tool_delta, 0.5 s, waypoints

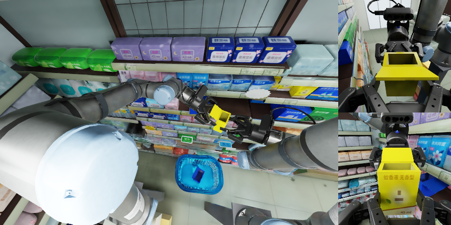R 211 560 293, -84 19 51, 52 0 85, 63. L 186 542 310, 78 39 -49, -53 0 -85, 78. Camera 765, -8 83 55, 100 10 0

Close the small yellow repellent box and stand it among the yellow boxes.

R500500500500500500460 L504500467500500500475
